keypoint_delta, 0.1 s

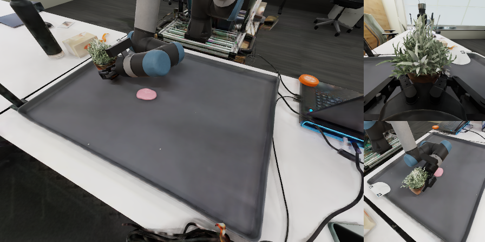R -290 360 532, -80 38 47, 50 0 86, 70. Camera 408, 2 80 59, 100 -3 0

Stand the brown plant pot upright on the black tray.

R499510499520499535479500466
